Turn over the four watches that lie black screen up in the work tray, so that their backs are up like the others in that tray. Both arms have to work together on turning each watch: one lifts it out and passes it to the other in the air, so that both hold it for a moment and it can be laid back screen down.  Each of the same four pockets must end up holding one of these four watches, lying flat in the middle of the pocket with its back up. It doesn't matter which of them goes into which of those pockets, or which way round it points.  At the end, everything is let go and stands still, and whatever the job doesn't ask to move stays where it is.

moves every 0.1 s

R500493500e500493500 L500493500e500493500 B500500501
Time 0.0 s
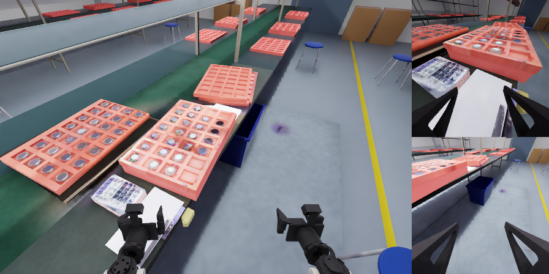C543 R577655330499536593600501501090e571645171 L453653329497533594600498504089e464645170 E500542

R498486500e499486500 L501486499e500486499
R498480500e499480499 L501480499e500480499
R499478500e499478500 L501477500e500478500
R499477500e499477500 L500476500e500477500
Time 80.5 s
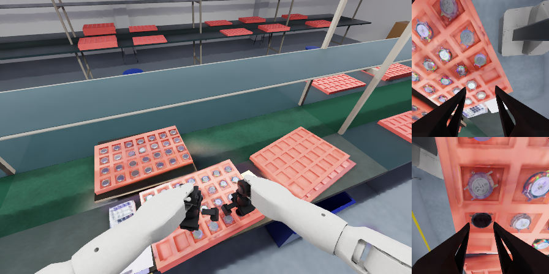C543 R544719354500600500455500589046e608633272 L488696330500600500492500400056e411638254 E500542

R499507499499499500500
R499506500
R499506500
R499504500
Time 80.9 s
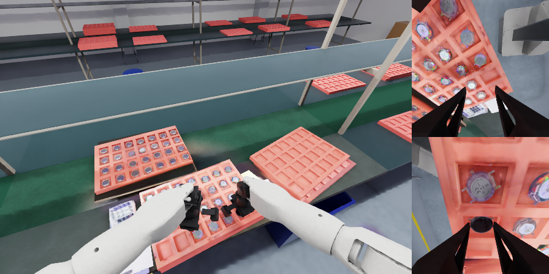C543 R544722354501600500454500589046e606634272 L488696330500600500492500400056e411638254 E500542

R499502499
hold
hold
R499500500500499500487
R499500499500499500487
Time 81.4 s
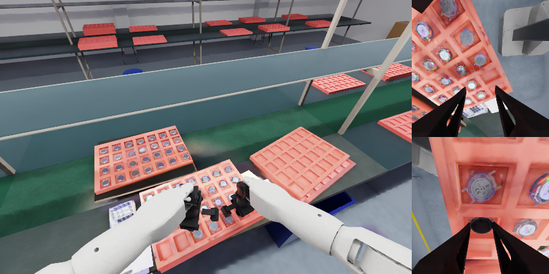C543 R543722354501600499454501589043e606634272 L488696330500600500492500400056e411638254 E500542

R499500500501500501491
R500501500501500500491
R499501500501500500491
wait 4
R499497500 L500498501500500498500
R499494500 L501498503500500497500
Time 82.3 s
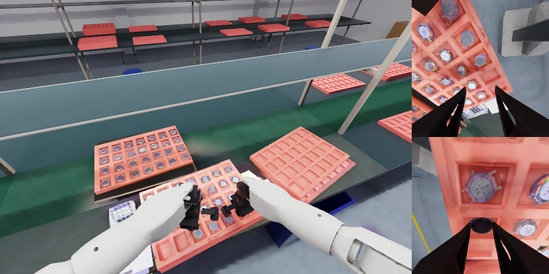C543 R543722354501600500454500589043e606634272 L488695331501600500491500400056e411639254 E500542

R499485500 L501497508500500493500
R501477499 L503497509500501490500
R499469500498502502490 L502498513499501486500
R498465502496503504490 L504498516499502483500
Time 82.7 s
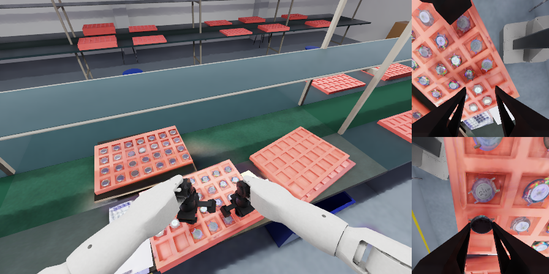C543 R542717352499600499454501589043e609633272 L489693337518598501490503401056e412640252 E500542

R498463506494507508490 L505497521499501478500
R498462507491510511490 L506496522499502475500
R495467507487514515490 L506497522498502473500
R491474505484517518490 L506497522498502472500
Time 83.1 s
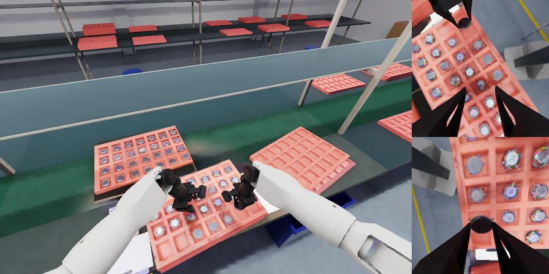C543 R539703355478597487468506595043e609632273 L491690347553585499488506401056e416643250 E500542

R489479505481521522490 L507496523499501471500
R484483500477522526490 L507496524499501471500
R482486498475522528490 L509497522499502471500
R481486500475523528490 L511496521499502471500
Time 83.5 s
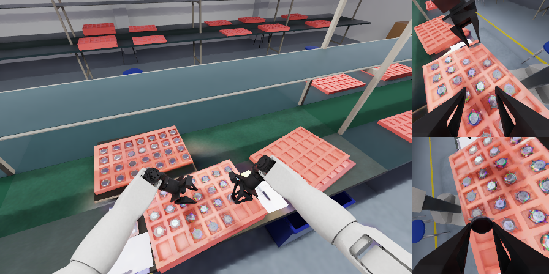C543 R533696357438574474493528596043e603636271 L493688356583556497489510401056e424646253 E500542

R480484501475523529490 L516494517499502472500
R481483501475523530490 L520493515499501473500
R482485500476522529490 L524496509499501477500
R483486499476522528490e481517480 L528498505499501480500
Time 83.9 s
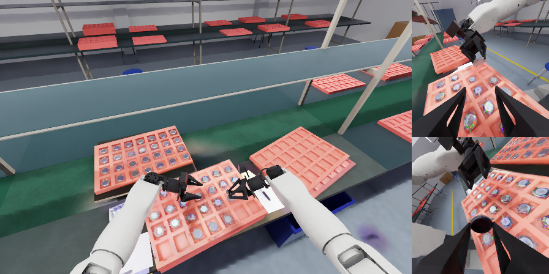C543 R526690359407533483506559580043e595643266 L499687361597523494491513401056e437647259 E500542

R485488498479519526490e483516478 L529499501499501484500e523497513
R490490499482517523490 L529498500500501487500e519497511
R493491501486514519490 L525498500500501492500
R494492499488510515490 L522497502500500494500
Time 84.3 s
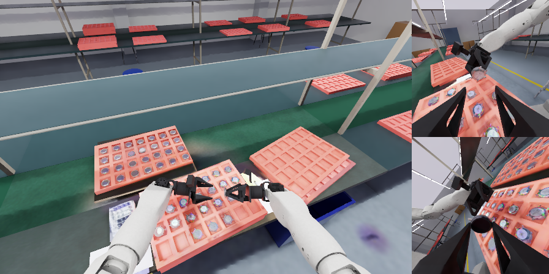C543 R523688359400503502504578562043e588649257 L510687360599507493492514401056e445647262 E500542

R496493498492506510490 L521498500500500497500
R499492500496504508490 L518498499
R501490502499502505490 L512499499e499498501
R502490503 L508499499e495497501
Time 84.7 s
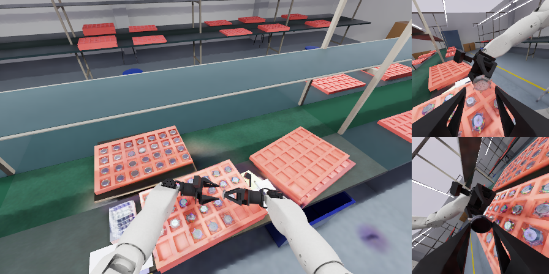C543 R522689358400497507502582557043e585651254 L518687359600505492491514401056e448647263 E500542

R501491502 L501499500
R502490503 L495497503
R502490503 L495497503
R502490503 L498497502
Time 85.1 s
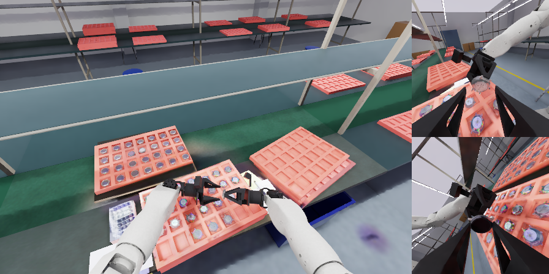C543 R522689359400496508501582557043e585651254 L518687359600505492491514401056e447646263 E500542

R501493502 L499497502
R501494502 L499497502
R501495502 L499498501
R500497501
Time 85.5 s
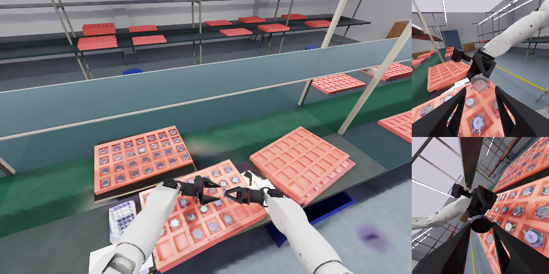C543 R522687359400495508501582557043e585651254 L518687359600505492491514401056e447646263 E500542

R500498500
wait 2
L502499500
L503499500
L508499500
L512499500
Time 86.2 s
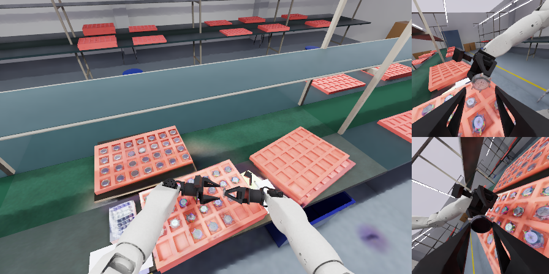C543 R522687359400495507500582557043e585651254 L518687360600505493493514401056e447646263 E500542

L514499499
L516499498
L513499497
L509499498
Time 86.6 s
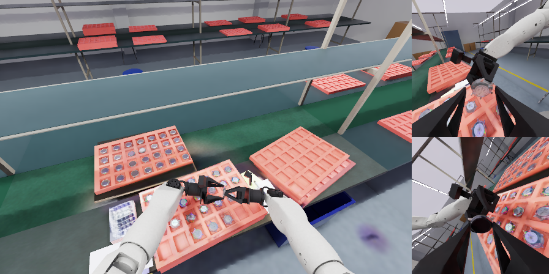C543 R522687359400495507500582557043e585651254 L522687360600505493492515401056e449646264 E500542

L504500499
L503500499
L503499499500500500475
L503499499500500500476
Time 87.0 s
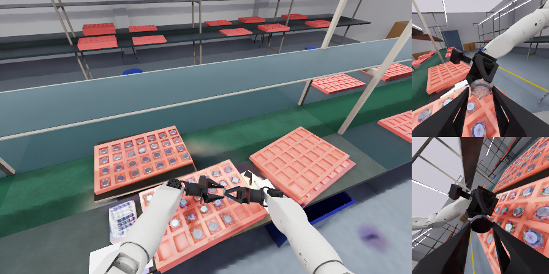C543 R522687359400496508501582557043e585651254 L522687360600505493492515401043e449646264 E500542

L502500499500500500487e497497501
L502500500500500500491e497497502
R500498500 L501499500500500501491
R499498500 L501498500500500500491
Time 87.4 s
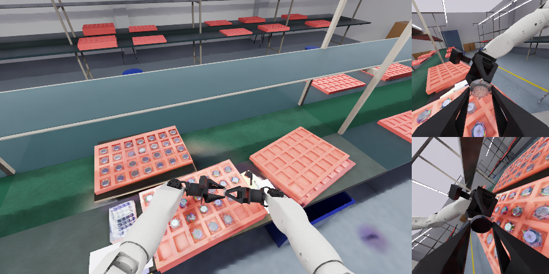C543 R523687359400496508501582557043e585651254 L523687360600505493492515401042e449646264 E500542

hold
hold
hold
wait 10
L500499500500500500516
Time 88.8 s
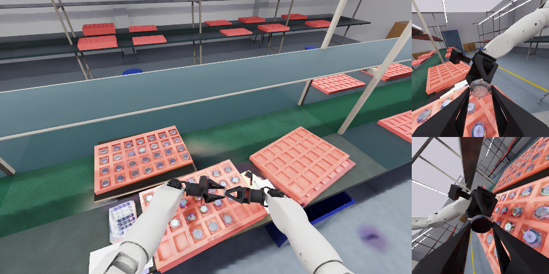C543 R523687359400495508501582557042e585651254 L523687360600505493492515401044e448646264 E500542

L500499500500500500516
L500498500500500500511
R503500503 L499498500
R504501502 L498499500
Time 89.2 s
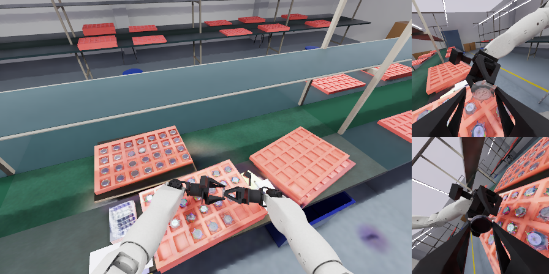C543 R521687359400494507499582557042e585651254 L524687360600505493492515401056e448646264 E500542

R504500501
R503500501 L496498500
L493498500
L486498501
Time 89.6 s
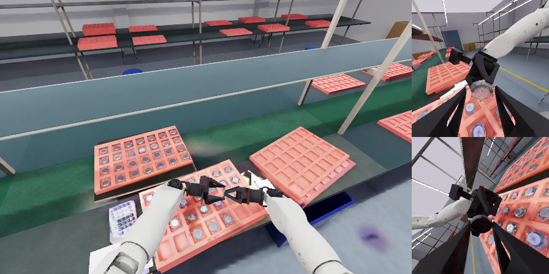C543 R521687359400494507499582557042e585651254 L523687360600505493492515401056e448646264 E500542

L481498502
L475499503
L474499503
L481499502
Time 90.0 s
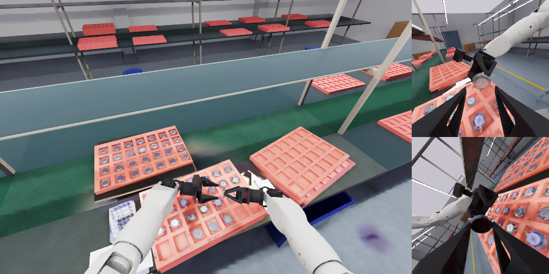C543 R522687359400494507499582557042e585651254 L515686360600505493492514401056e445646264 E500542

L487499501
L496499500
L502499500e494496502
L508500499e496497502
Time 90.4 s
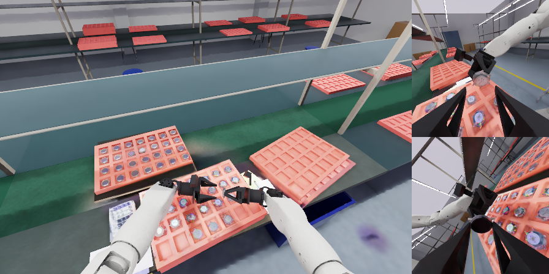C543 R522687359400494507499582557042e585651254 L515687360600504492492514401056e443645264 E500542

L509500500
L506498502
L506498500
L503499500
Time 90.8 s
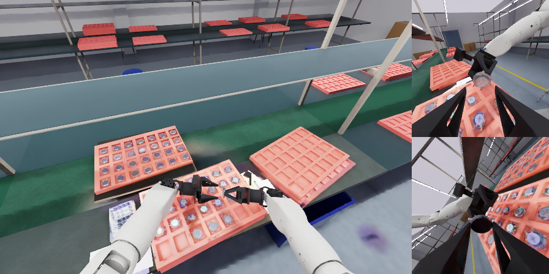C543 R522687359400494507499582557042e585651254 L516687360600505493493514401056e443645265 E500542

L503500499
L502500499
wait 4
L502499499
L504498498
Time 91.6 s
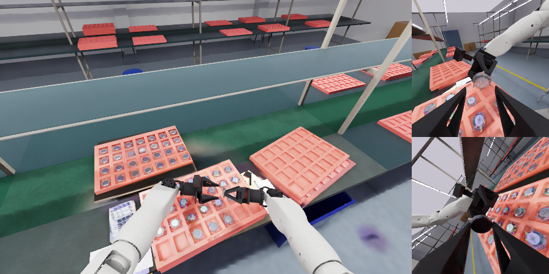C543 R522687359400495507499582557042e585651254 L517687360600505493493515401056e444645264 E500542

L509498497
L512497496
L514499496
L514500496
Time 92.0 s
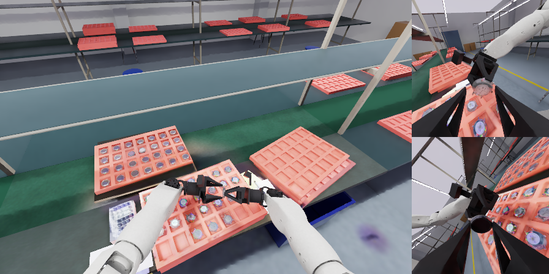C543 R522687359400495507499582557042e585651254 L521686360600505493492516402056e445646264 E500542

L511500498
L507500499
L503499499
hold
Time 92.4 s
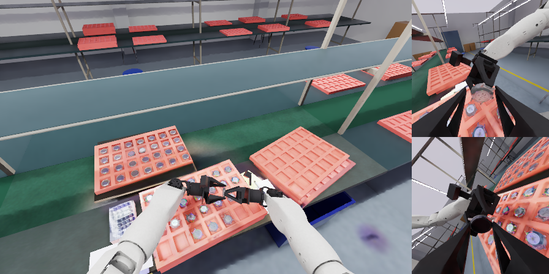C543 R522687359400495507499582557042e585651254 L524686360600505493492516402056e446646264 E500542

L499500500500500500476
L499500500500500500476
R500498500 L499499501500500500487
R500498500 L499499501500500500490
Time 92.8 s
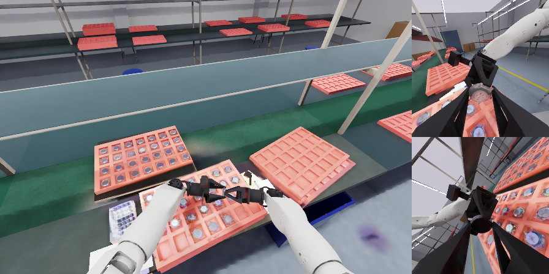C543 R522687359400495508500582557042e585651254 L524686359600505492492515402043e446646264 E500542

R499498499 L500499501500500500490
R499498500 L500500500500500500490
hold
hold
R500498500
R500498500
R500498500
R500498500
hold
hold
R500498500
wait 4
R500498500500500500514
R500498500500500500514 L500498500
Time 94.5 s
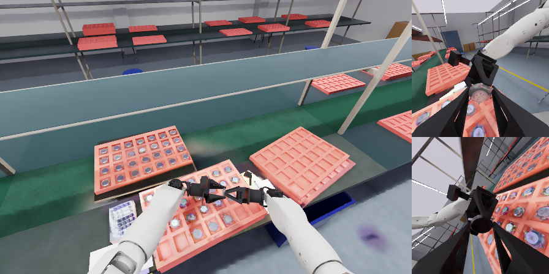C543 R522687359400495507500582557049e585651254 L524687359600505492492515402043e446646264 E500542

R500499500500500500511
L500497500
L500498500
hold
L500498500
R502500500 L501498500
R505500499
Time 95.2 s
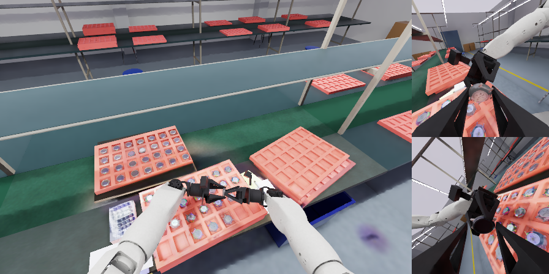C543 R522686359400494507499582557055e585651254 L524687359600505493492515402043e446646264 E500542

R513500499
R520500499
R527501498501499498500 L501500499500499502490
R531502498503498496500 L502501499500499504490
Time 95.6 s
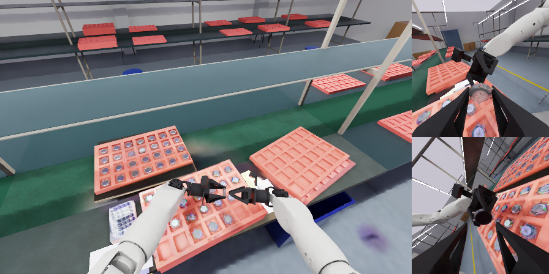C543 R529687358400495506500582558055e590650255 L525686359600507493492515401043e446646264 E500542

R539502499507494492500 L506502498500500508490
R543502501509491488500 L507506497500500513490
R550501506513487483500 L510508496500499518490
R554499508517485480500e542467531 L512508496501498521490
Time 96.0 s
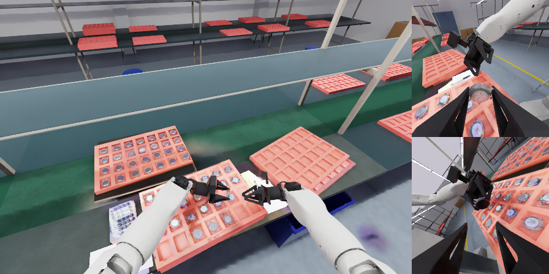C543 R545690357401514490503572569055e601643261 L529690359596528495491513401043e443646263 E500542

R556499512521481476500e542461533 L515510494501499525490
R560498514523478473500 L517512494501499529490
R561499516526476469500e535460529 L518512494501498531490
R558496518526476470500 L519505500502498531490
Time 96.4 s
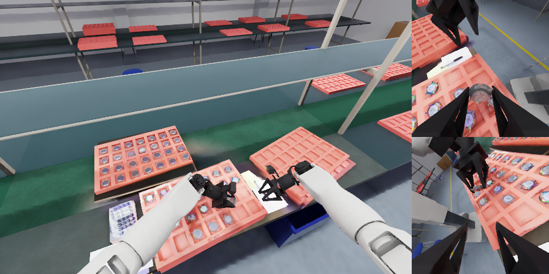C543 R566693360421555472500546589055e615630272 L535700354575566496489506401043e440645264 E500542

R555495517525476471492 L519503501503498530490
R552497515524476472492 L521503501503499530490
R550499511524476472495 L522504498502499530490
R549500510523476472500e534474495 L522505499501499529490
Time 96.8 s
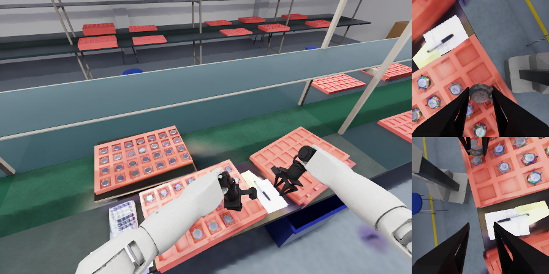C543 R586695365462590477480516597047e626620274 L541705352538592499489503401043e448640274 E500542

R546499509520479476500e531476493 L518506503501498526490
R543497509518482479500 L514508504502498523490
R534495509515486483500 L510510504502499518490
R526497505511488486500 L507512503501499514490
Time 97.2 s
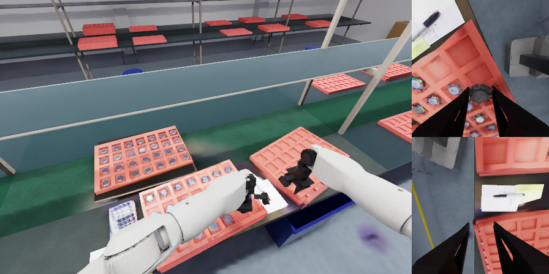C543 R603695369493600495460502591047e636613271 L545710353508600501490501400043e461635282 E500542

R516499502506492491500 L504512502500499510490e528497501
R509499501504495495500 L503512501500500506490e523500497
R503498501502498498500 L503513499
R501497501 L503513496
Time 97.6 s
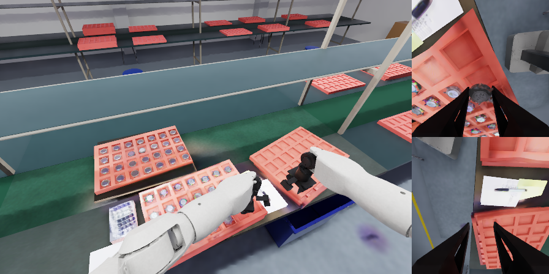C543 R605696369500600500454500589047e638612270 L545715354500600501491501400043e468634282 E500542

L501509498
L501505498
L502501499
L503499499
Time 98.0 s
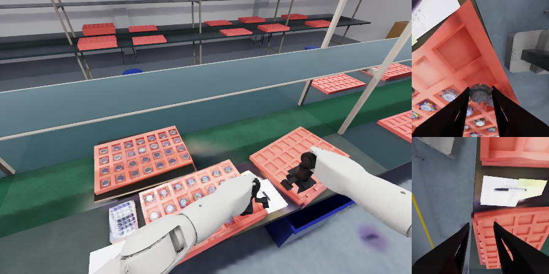C543 R605695369500600500454500589047e638612270 L545718353500600500491500400043e469635281 E500542

L503498499
L502498499
L501499500
L501499500
L501499500
L501501500
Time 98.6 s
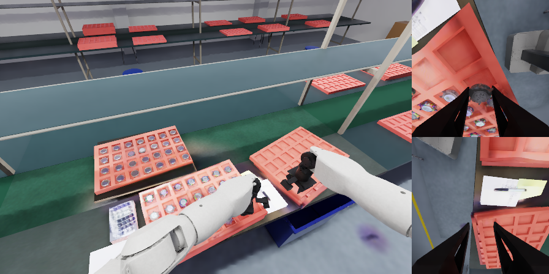C543 R605695369500600500454500589047e638612270 L545718353500600500491500400043e470635281 E500542

L501504500
L501506500
L501508499
L502509499
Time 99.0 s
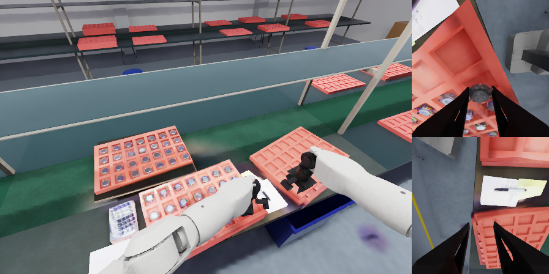C543 R605695369500600500454500589047e638612270 L545721354500600501491501400043e471635281 E500542

L501508499
L501507499
L500505500
L500503500
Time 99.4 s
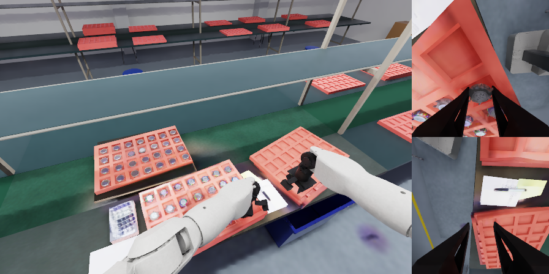C543 R605695369500600500454500589047e638612270 L546724353500600500491500400043e473635280 E500542

hold
hold
hold
hold
L500499500500500500514
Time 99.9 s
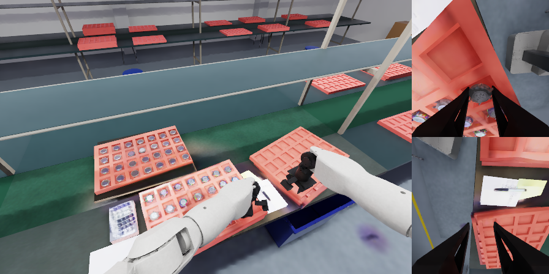C543 R605695369500600500454500589047e638612270 L546724353500600500491500400044e474635280 E500542

L500499500500500500506
hold
hold
hold
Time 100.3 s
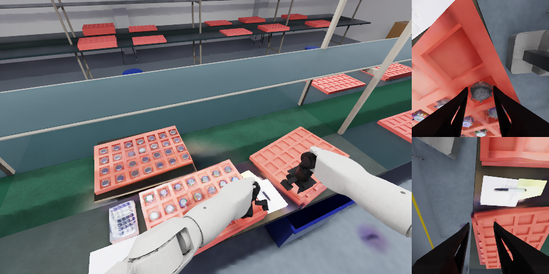C543 R605695369500600500454500589047e638612270 L546724354500600501491501400049e473635280 E500542

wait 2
L500496500
L500493500
L499487501
L500481501
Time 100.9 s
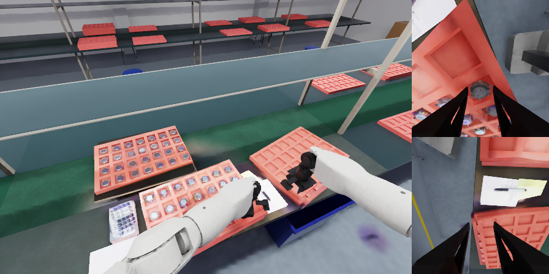C543 R605695369500600500454500589047e638612270 L547721353500600500491500400049e472635280 E500542

L499477499
L497474501
L491474501
L488475500
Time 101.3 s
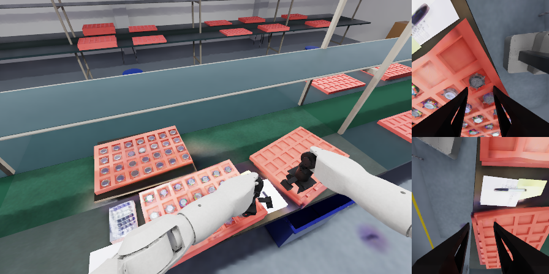C543 R605695369500600500454500589047e638612270 L547712351501600499490499400049e467635281 E500542

L486477498e480502498
L486479497e482503496
L489481496
L489485491
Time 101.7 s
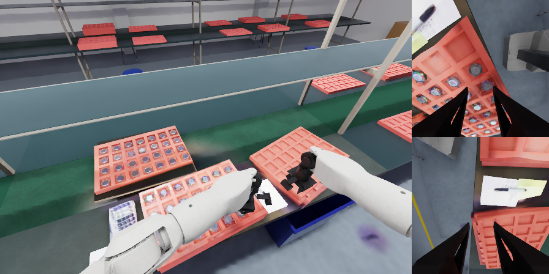C543 R605695369500600500454500589047e638612270 L543703349501600500490500400049e460635281 E500542

L490489496
L492492500
L495496501e499503495
L496498501e502503495
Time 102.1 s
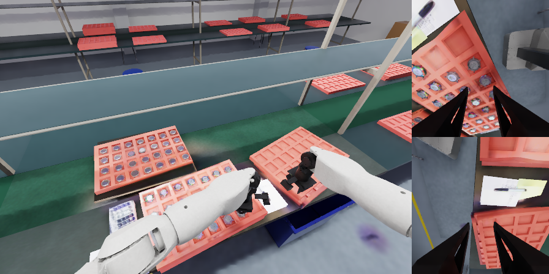C543 R605695369500600500454500589047e638612270 L540701349500600501491501400049e457635281 E500542

hold
L500501497
hold
L500498500
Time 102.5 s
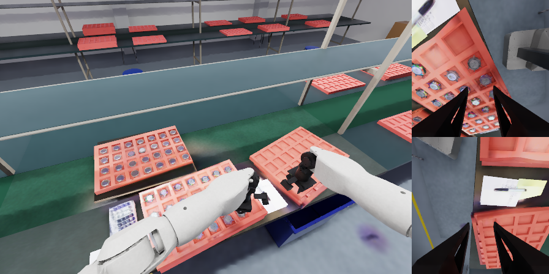C543 R605695369500600500454500589047e638612270 L539702349500600501491501400049e456636280 E500542

L500498500
hold
hold
hold
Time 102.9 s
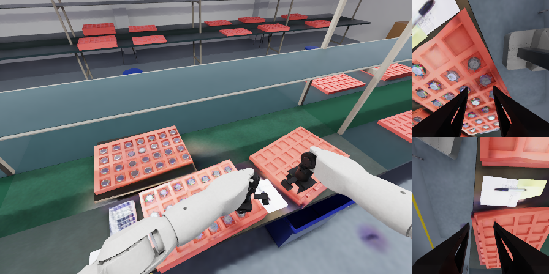C543 R605695369500600500454500589047e638612270 L540701349500600501491501400049e456636280 E500542

hold
hold
hold
hold
